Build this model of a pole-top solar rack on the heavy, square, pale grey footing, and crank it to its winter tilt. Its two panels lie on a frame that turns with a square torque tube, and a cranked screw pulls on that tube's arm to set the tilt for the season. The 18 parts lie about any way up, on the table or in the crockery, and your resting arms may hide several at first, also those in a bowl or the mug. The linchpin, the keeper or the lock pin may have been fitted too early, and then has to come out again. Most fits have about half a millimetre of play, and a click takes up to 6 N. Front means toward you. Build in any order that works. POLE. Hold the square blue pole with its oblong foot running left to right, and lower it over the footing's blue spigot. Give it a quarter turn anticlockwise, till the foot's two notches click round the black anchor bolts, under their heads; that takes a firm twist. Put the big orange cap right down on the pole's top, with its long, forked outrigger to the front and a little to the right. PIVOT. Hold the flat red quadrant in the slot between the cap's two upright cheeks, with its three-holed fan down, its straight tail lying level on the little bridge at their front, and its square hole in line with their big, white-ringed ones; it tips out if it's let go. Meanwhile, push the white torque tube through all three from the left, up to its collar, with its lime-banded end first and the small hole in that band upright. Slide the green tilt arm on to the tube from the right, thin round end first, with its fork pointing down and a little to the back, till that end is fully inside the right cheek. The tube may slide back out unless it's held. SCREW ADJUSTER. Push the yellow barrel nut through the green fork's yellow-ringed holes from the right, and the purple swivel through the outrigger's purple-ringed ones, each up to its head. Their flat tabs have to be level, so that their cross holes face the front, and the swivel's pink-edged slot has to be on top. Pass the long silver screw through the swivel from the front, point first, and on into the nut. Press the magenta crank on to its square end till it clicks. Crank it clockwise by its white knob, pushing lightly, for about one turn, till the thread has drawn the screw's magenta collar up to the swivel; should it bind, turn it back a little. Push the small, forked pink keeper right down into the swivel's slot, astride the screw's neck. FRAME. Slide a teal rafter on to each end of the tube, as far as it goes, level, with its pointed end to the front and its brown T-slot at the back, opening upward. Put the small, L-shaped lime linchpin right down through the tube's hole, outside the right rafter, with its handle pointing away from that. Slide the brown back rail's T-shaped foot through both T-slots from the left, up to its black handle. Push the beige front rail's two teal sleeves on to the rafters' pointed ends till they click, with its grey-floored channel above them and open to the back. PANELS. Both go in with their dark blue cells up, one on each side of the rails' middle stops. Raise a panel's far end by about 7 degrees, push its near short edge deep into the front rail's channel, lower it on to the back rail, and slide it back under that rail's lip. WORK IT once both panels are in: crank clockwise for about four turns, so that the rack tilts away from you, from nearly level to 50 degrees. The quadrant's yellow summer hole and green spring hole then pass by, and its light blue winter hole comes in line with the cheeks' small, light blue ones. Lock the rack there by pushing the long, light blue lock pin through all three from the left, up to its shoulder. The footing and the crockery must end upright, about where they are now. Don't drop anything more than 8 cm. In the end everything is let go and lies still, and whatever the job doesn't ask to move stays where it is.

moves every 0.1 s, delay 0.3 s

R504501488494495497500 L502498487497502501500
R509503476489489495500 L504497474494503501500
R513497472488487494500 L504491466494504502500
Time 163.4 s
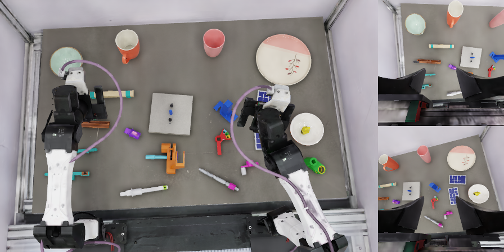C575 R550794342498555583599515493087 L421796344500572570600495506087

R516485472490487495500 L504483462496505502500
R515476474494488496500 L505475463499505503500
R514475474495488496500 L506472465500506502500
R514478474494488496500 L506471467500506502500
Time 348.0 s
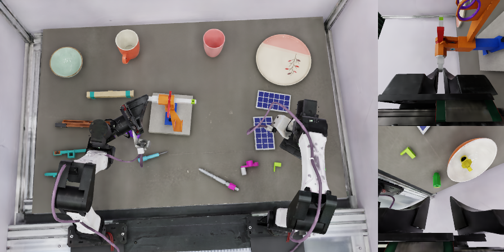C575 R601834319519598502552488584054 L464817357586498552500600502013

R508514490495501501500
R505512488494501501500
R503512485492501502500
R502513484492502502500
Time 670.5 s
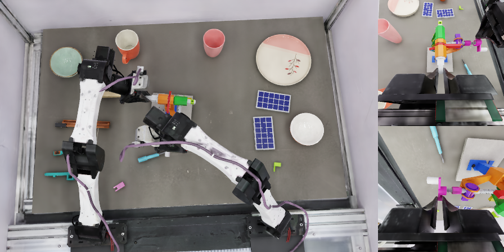C575 R491827318486599499502501600011 L465817357585553493493498400013

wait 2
R501499500500499499490
R502499500500500498490
R502499500500500497490
R501500500500500497490
hold
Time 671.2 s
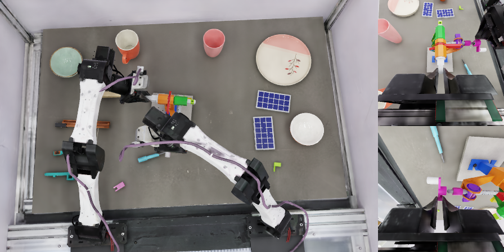C575 R491828318487599499503502600011 L465817357585553493493498400013

hold
R502500500499500498490
hold
R500500501500500498490
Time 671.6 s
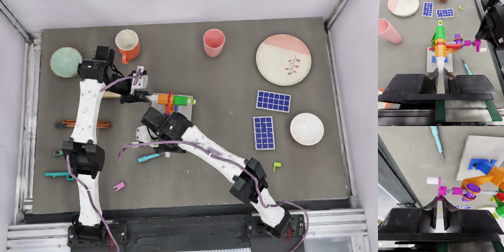C575 R491828317489599499502502600011 L465817357585553493493498400013

hold
R501500500500500498490
hold
R499499500500500498490
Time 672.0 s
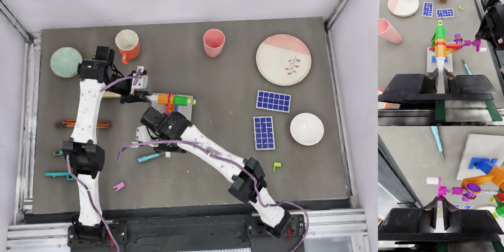C575 R491828318491600499503502600011 L465817357585553493493498400013

hold
R500500500
R501501500499501498490
hold
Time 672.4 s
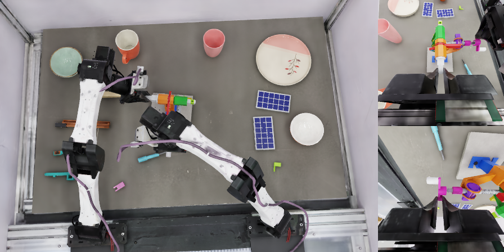C575 R491827318492600499503501600011 L465817357585553493493498400013

R501500501500501498490
hold
R500500502
R500499504
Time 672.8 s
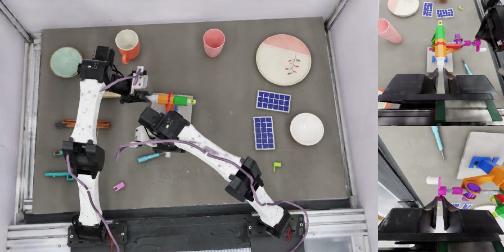C575 R491828318493600498503502600011 L465817357585553493493498400013

R500500506
R502500506
R502501507
R502500508
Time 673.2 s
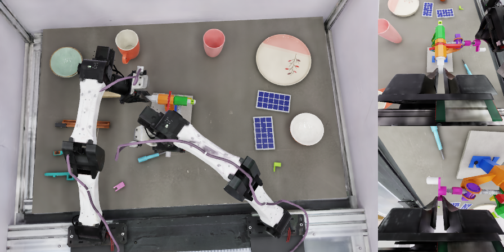C575 R491828318494600498503502600011 L465817357585553493493498400013

R501501509
R502501507
R503501506
R503500506
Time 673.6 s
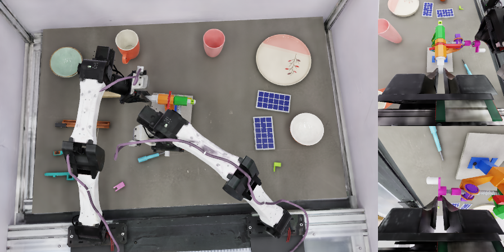C575 R490828318494600498503502600011 L465817357585553493493498400013

R503500505
R503500506
R503501505
R502501504
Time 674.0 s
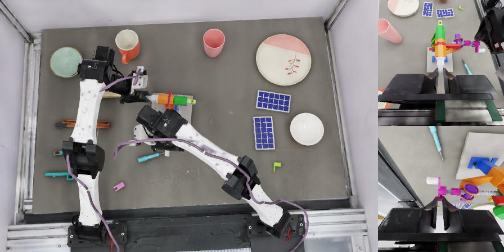C575 R490828319494600498504502600011 L465817357585553493493498400013

R500501504
R500501503
R500500503
R500500503
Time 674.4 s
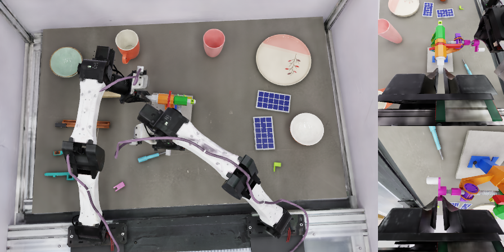C575 R491828319495600497503503600011 L465817357585553493493498400013

R500500502
R500500502
R500500502
R500501502
R500500502
R499500502
R499500502
hold
R498500498
R497500495
R497500495
R497500495501499501490
R497498495
R497497496501500502490
